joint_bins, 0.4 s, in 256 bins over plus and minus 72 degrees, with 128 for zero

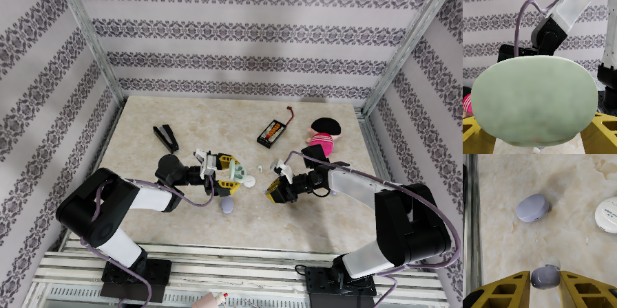R joints 16 89 45 -27 -52 -36, 244 -98 97, -3 81 -59, 87 -27 -41, 20. L joints -25 92 27 78 60 -9, 233 16 227, 3 -99 10, -100 -3 -4, 58. Camera -122 17 837, 57 2 -82, 5 -100 1

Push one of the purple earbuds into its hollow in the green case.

143 122 161 86 133 200 47 126 120 127 130 136 119 139
